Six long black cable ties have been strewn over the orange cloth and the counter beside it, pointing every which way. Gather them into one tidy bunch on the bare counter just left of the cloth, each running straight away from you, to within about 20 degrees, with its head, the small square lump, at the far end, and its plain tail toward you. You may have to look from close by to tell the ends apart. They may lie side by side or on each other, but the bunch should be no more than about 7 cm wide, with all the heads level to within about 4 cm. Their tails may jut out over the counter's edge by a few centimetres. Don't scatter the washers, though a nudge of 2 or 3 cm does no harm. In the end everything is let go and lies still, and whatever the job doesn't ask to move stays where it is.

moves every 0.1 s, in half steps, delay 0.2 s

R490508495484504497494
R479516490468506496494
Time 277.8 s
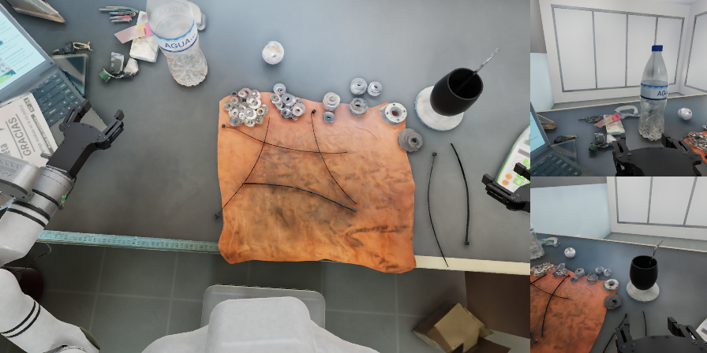C575 R612652295473558577595501533062e616640199 L429649325529526592595500470062e419667215

R473518488463504491490
R475518488463506491494
R471520486463506491491
R471522488463506489493
R471524486463508489490
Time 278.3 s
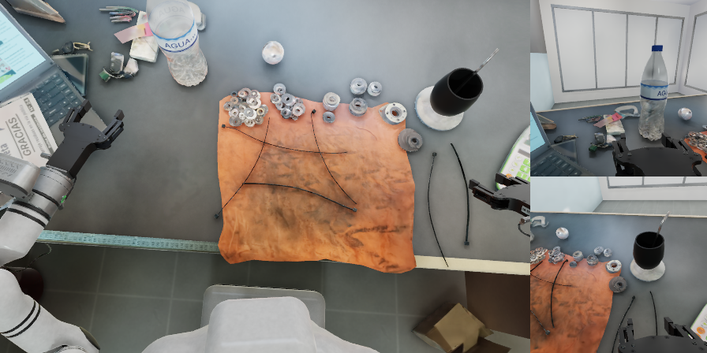C575 R606657292478578559597509524050e622629205 L429649325529526592595500470062e419667215

R469524486465510491493
R465530487465512491490
R461534487465512491493
R478514496483504493500
R482512497488504495494
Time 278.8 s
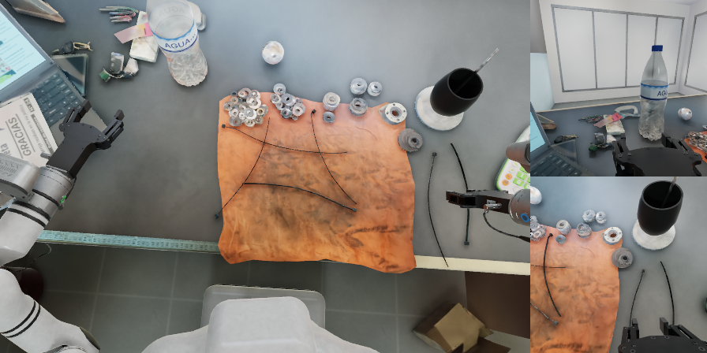C575 R598667287489595530599509509036e624616219 L429649325529526592595500470062e419667215

R479524492484510495494
R480518496488506495500
R484516497490504497500
R486518495490504497500
R488514499494502498500
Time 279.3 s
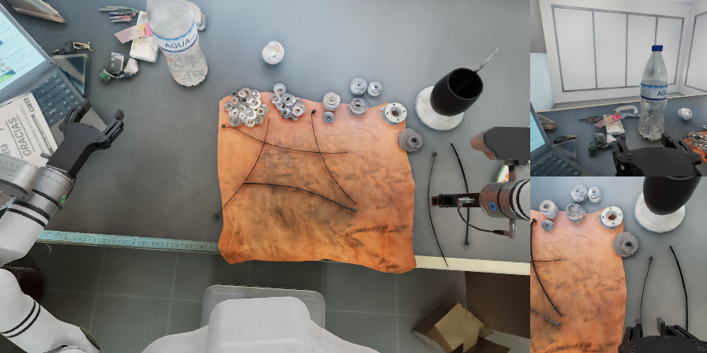C575 R593672285494598517600505502028e622612229 L429649325529526592595500470062e419667215

R492512501496502498500
R494512498496504498500
R494512498496502498500e497492508
R496512498e498492502
R496510500
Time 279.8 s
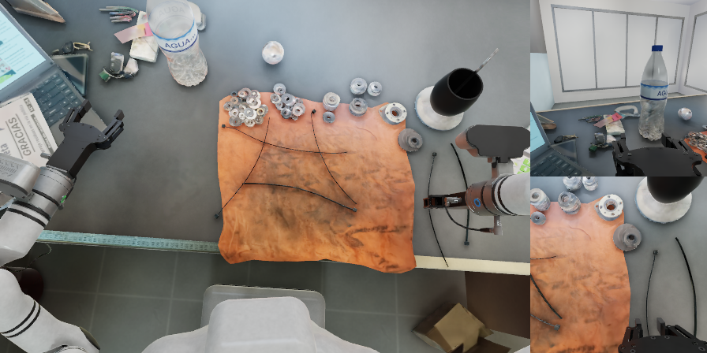C575 R591676284497599512600504499028e621613234 L429649325529526592595500470062e419667215

R498512500498500500500
R500510500
R500504500
hold
hold
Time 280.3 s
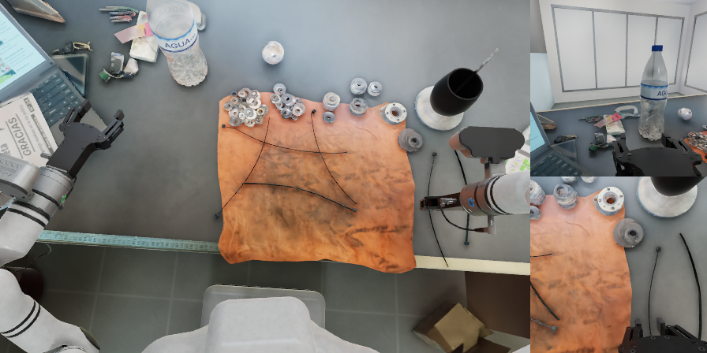C575 R590678284497599510600503498028e620613234 L429649325529526592595500470062e419667215

R502508500500500500495
R506516500500500500495
R506524498500500500486
R502524498500500500488
R500518498500500500488
R500512500500500500494
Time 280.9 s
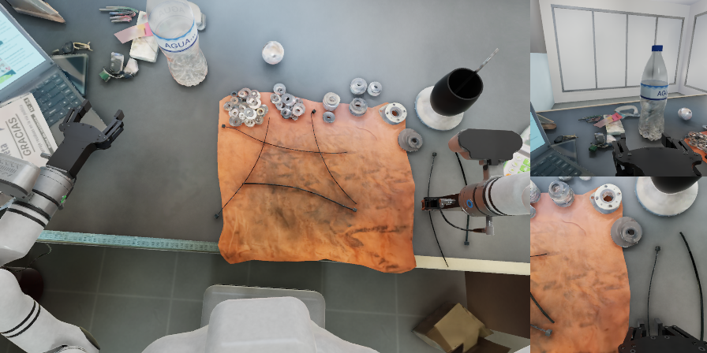C575 R591681284497599511600503498017e621614233 L429649325529526592595500470062e419667215

R500506500500500500490
R500502498500500500494
hold
hold
hold
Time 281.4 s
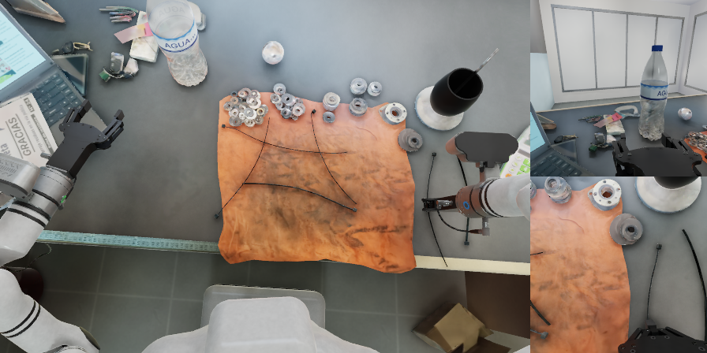C575 R591683284497599511600503498000e621615233 L429649325529526592595500470062e419667215

R500484500
R500466500
R500440502
R500424502
R502448504
R502480504
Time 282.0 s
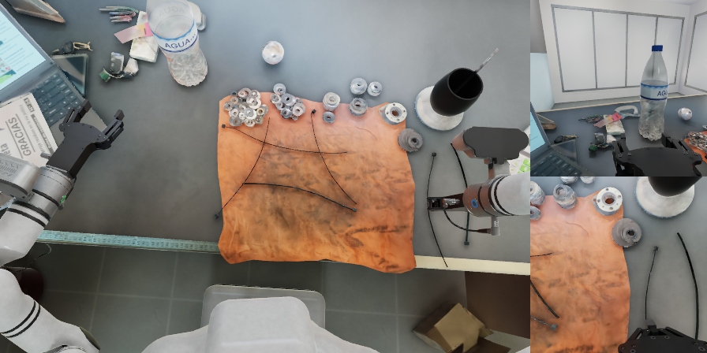C575 R591675283497599510600504498000e621612233 L429649325529526592595500470062e419667215

hold
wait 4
R500522500500498500520
R500546500500498500520
R500556498498500500513
R498550498
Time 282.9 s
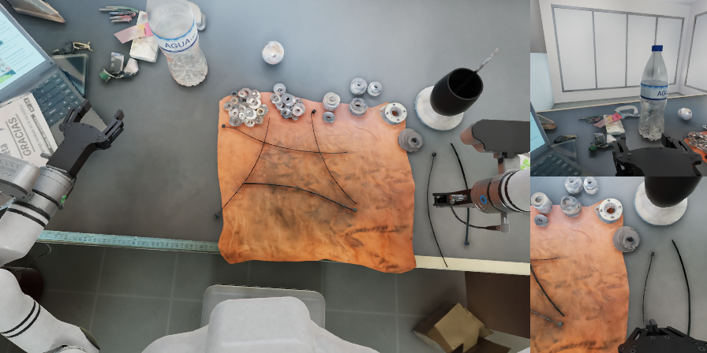C575 R591673284497599511600503499010e620609234 L429649325529526592595500470062e419667215

R498538498500500500493
R498528498500500500494
R498518500500500500492
R498512500500500500495
R500506500500500500490
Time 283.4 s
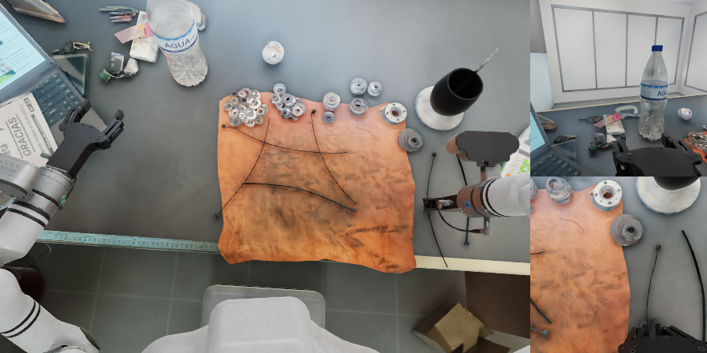C575 R591682284497599510600503498011e621615233 L429649325529526592595500470062e419667215

R500504498500500500494
hold
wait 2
R500484500
R500464500
R500436502
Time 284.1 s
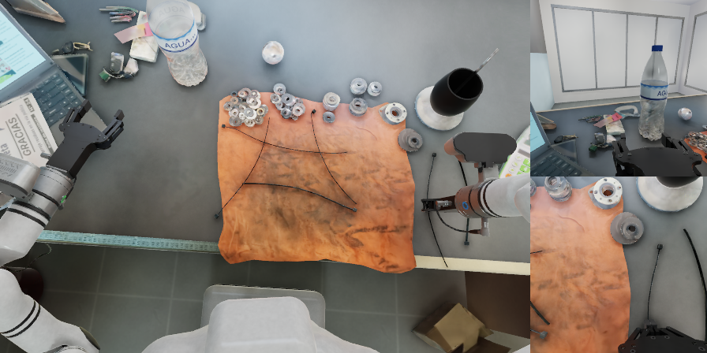C575 R591683284497599510600503499002e621615233 L429649325529526592595500470062e419667215

R500422502
R502448504
R502480504
hold
hold
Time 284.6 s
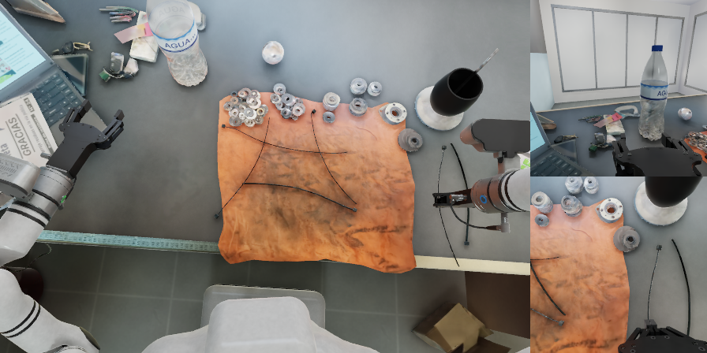C575 R591671284497599511600503498002e620608235 L429649325529526592595500470062e419667215

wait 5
R476500502500500502499
R454500503
R432500507500498504499
R425500510500498506499
R430500509500496506499e481492536
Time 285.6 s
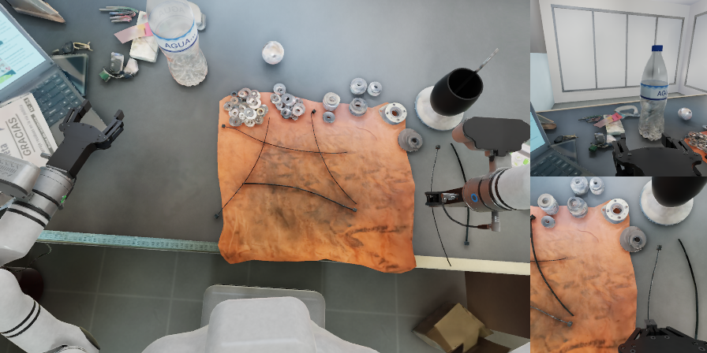C575 R586670285496599510600504497002e619608238 L429649325529526592595500470062e419667215

R430500507e479490536
R427498509502498504499
R421498510502496506499
R450500506
R448500506
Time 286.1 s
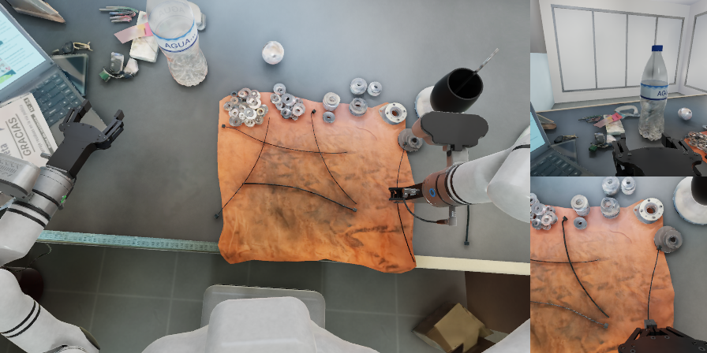C575 R568670286493599510600508497002e613607248 L429649325529526592595500470062e419667215

R436500507500500504499
R421498510
R450500508
R448500508500498504499
R438500509
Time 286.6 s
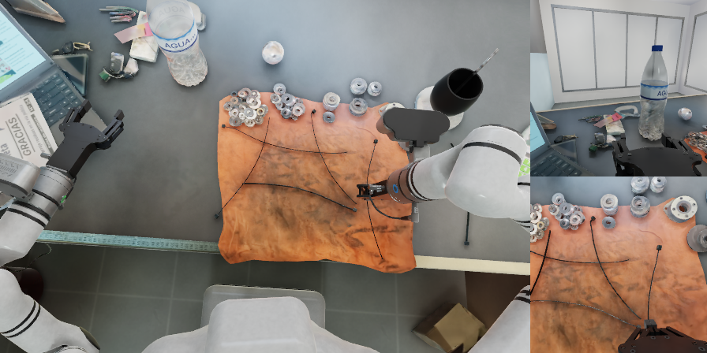C575 R554670288490599510599510498002e605607257 L429649325529526592595500470062e419667215

R420498508500498506499
R446498506
R450500506
R438502509500502504499
R420500508
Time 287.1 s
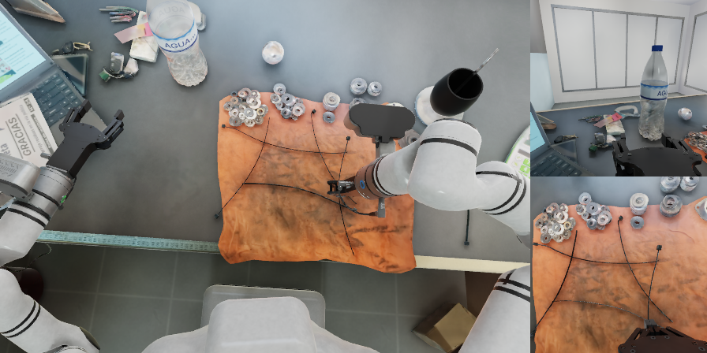C575 R541670289487599510599513498002e596608264 L429649325529526592595500470062e419667215

R450500504
R448498504500498504499
R436500509
R420500508500498506499
R448500504
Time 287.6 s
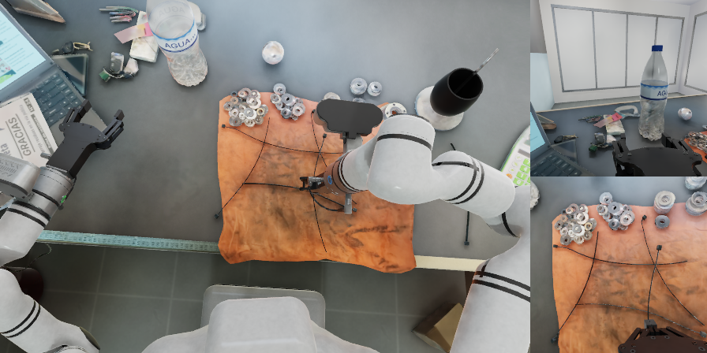C575 R527670291485598510599515497002e586607269 L429649325529526592595500470062e419667215

R450500504
R436502507500500504499
R420500506
R452500504
R450500504500500504499
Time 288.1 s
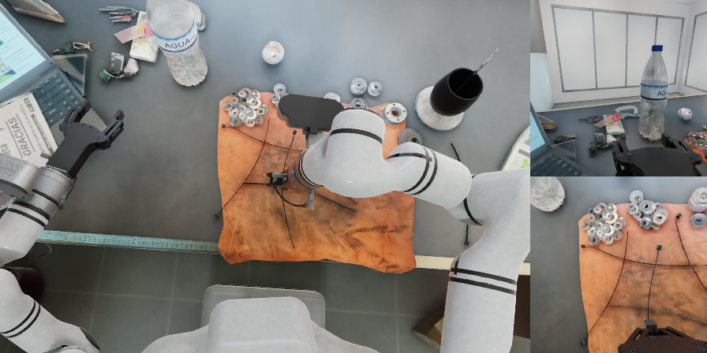C575 R511670293482598510598519497002e574607273 L429649325529526592595500470062e419667215

R436502507
R420500506500500506499
R450500502
R452502502
R438502507500500502499
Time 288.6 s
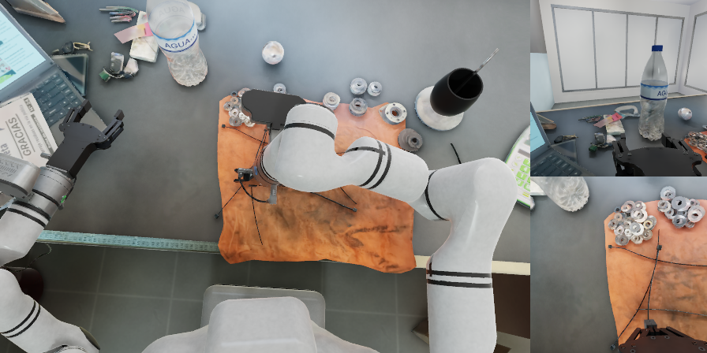C575 R497670294479597510598522497002e562606274 L429649325529526592595500470062e419667215

R420500506500498506499
R450502502
R452502502
R438502507500500502499
R426502506
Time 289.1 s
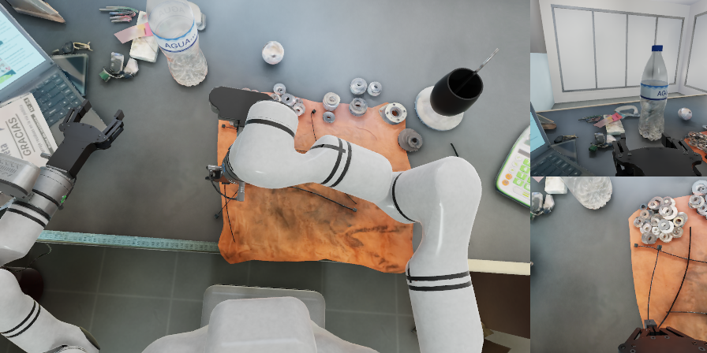C575 R484670296476597510597524497002e551606274 L429649325529526592595500470062e419667215

R432512503500500504499
R438518503e447512484
R452518502500500502499
R464524499
R476528500
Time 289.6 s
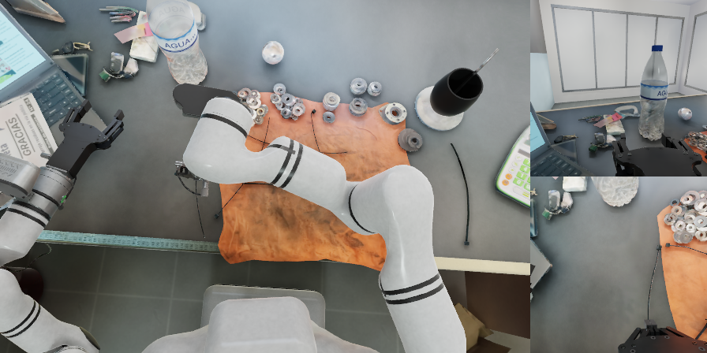C575 R469672298474596511596526497002e538605270 L429649325529526592595500470062e419667215

R484526499498500502499
R488520499
R494518500
R498518500
R500518500
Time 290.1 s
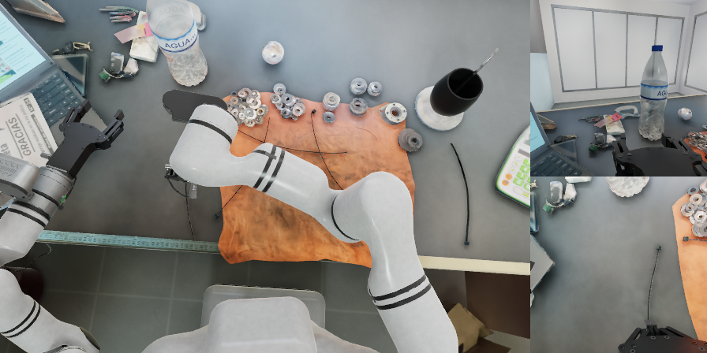C575 R464677298473596510596528497002e534608269 L429649325529526592595500470062e419667215

R498518498
R498514498
R500504500500500500514
R500496500500500500510
R498496500500500500507
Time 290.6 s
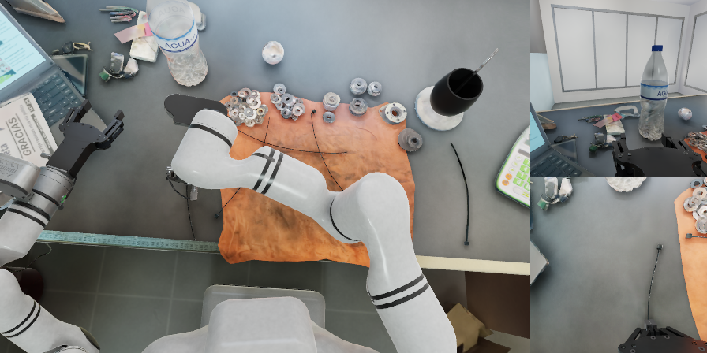C575 R463680298473596510596528497003e534610269 L429649325529526592595500470062e419667215

hold
hold
hold
hold
hold
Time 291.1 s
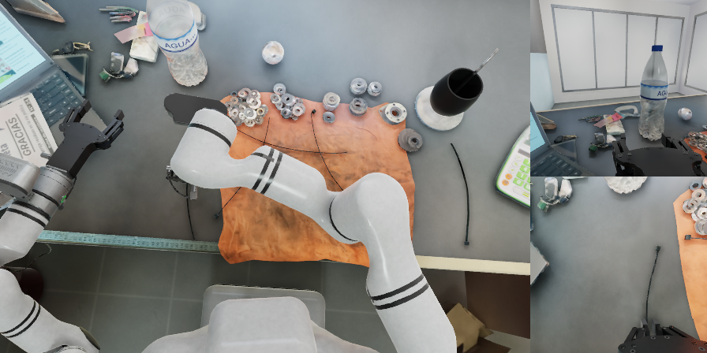C575 R464680298473596510596527496012e534609269 L429649325529526592595500470062e419667215

hold
R510482499 L504500500498500500500
R518462499 L506502500496500502500
R544464501500500498500 L510502499494502504493
R566476501498500496500 L512500499492502505493
R570486503 L512500499494500504500
R570492503498502496500 L514500499494500506500
R574498500498500494500 L514502499490502505500
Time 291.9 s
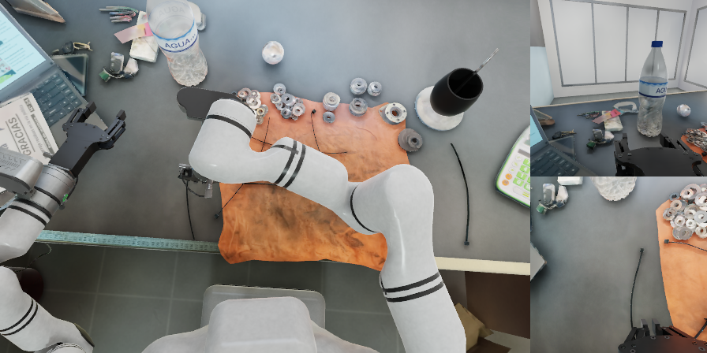C575 R473674297474596509597526497012e541607271 L431650325529530591595499470056e417666217

R576500502 L516498499490502507500
R550500502 L510498499494500504500
R552500502498502496500 L514500499494502506494
R564500497 L516504499490502507494
R578502500498500494500 L520500499488502507500
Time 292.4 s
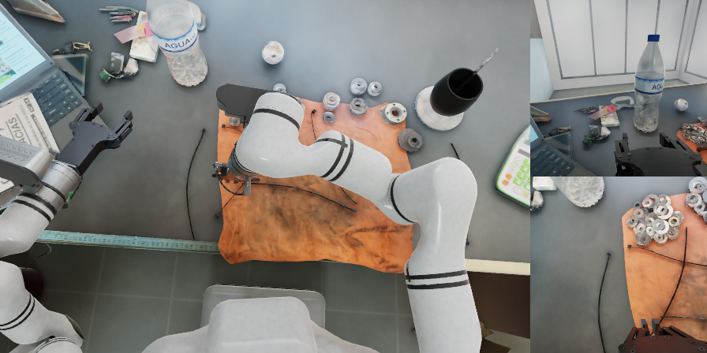C575 R488673297477597507597523497012e554609274 L434650324528538588595500470055e413663221

R554502502 L512498499492500505500
R552500502498502498506 L514498499492502507500
R564500497496500498506 L520502499486502507500
R580500500496502494500e552514496 L526500498485502509500
R552500500e530512496 L516496501493502509500
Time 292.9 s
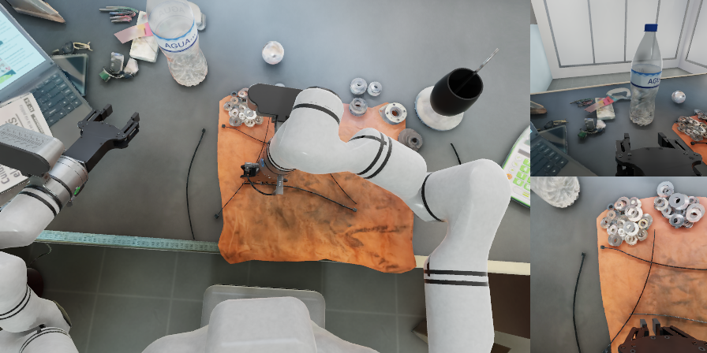C575 R503673296480598505598520497015e565610274 L438652324527547584595500470051e409658228

R552502500 L518498499493502509493
R564502499498500496500 L522504496484502507493
R580502500498500494500 L530500496485504509500
R552500500 L518496501490502507500
R552500500498502496500 L520498499489502509500
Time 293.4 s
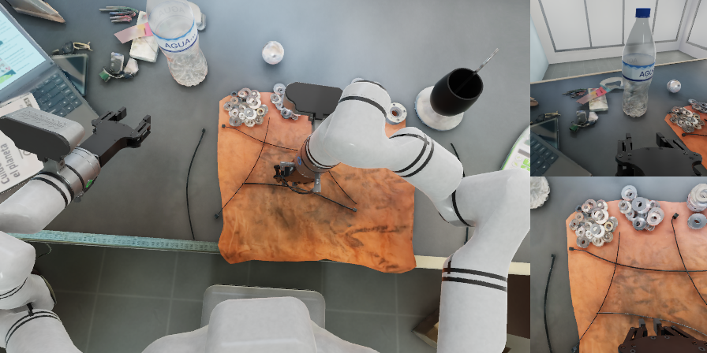C575 R518673296484599502599516497017e575612273 L444653323525559577595502468045e405650240

R564500497 L524504496485500509500
R578502498498502494500 L532500496483504509500
R554502500 L520498499490502507500
R552500500498500496505 L522498498488502507494e496452528
R564500497498500496505e545486479 L530506494482502507494e499440534
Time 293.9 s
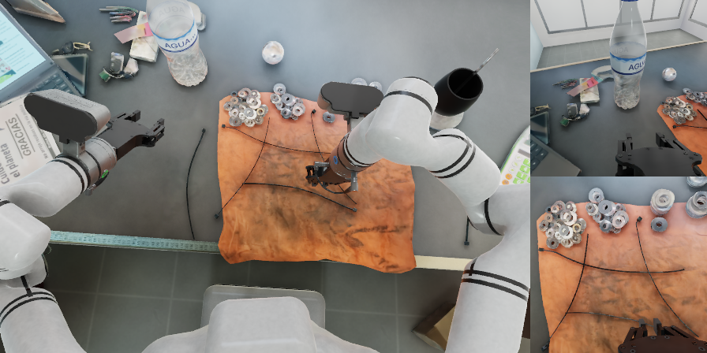C575 R533673295487599501599513497017e585612270 L450654322522569569594503467044e406639252

R580502498498502494500e552482474 L534498495483504509500
R554500500 L522496498490502507500
R552500500498502496500 L528500496488502507500
R564502497 L533508491481502507500e516440533
R580502498496504496500 L545504491479504508500e521430535
